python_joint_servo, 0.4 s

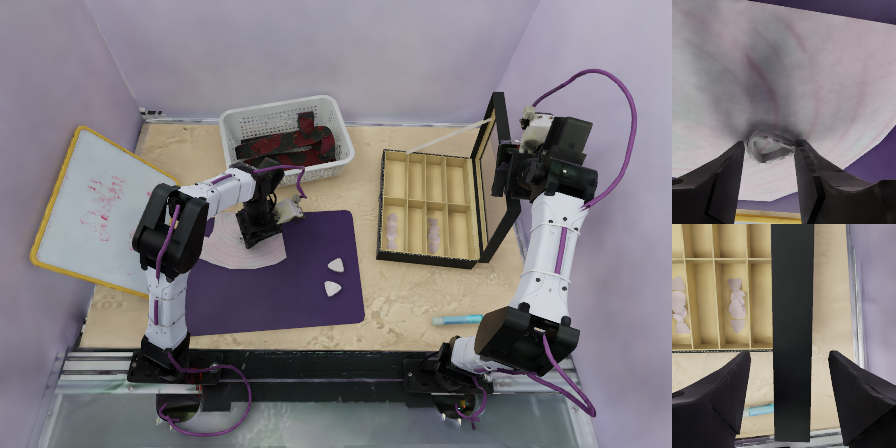R joints -18 82 94 -60 -8 -13, 337 -399 300, 66 -9 -74, -7 -100 6, 59. L joints -24 119 83 -54 -1 41, 332 185 19, -2 1 -100, -91 -41 1, 36. Camera -158 -18 990, 49 -2 -87, 3 -100 4
right.servo_j([-0.321, 1.424, 1.645, -1.049, -0.137, -0.222])
right.gripper.move(0.059)
left.servo_j([-0.415, 2.076, 1.442, -0.945, -0.012, 0.722])
left.gripper.move(0.036)

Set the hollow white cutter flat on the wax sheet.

right.servo_j([-0.308, 1.425, 1.628, -1.039, -0.117, -0.217])
right.gripper.move(0.060)
left.gripper.move(0.030)
